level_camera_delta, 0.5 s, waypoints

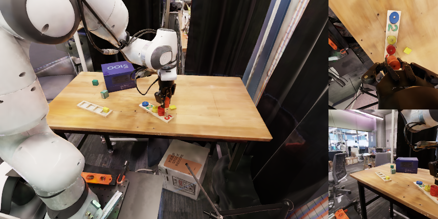R 6 512 688, -2 100 -3, 61 3 79, 36. Camera 603, 0 62 78, 100 0 0

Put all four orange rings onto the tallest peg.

R504505489502500498464
